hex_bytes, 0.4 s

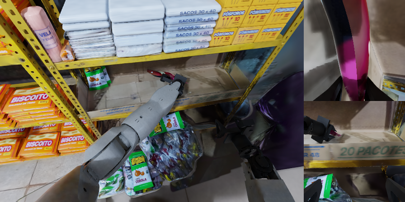R 334 586 332, -17 17 97, 99 0 17, 84. L 172 659 650, 28 51 82, 33 -85 42, 28. Base. Camera 1227, 0 80 60, 100 0 0

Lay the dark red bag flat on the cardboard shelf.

8008008008008008001177F87F48087F07E680C8B9800800800
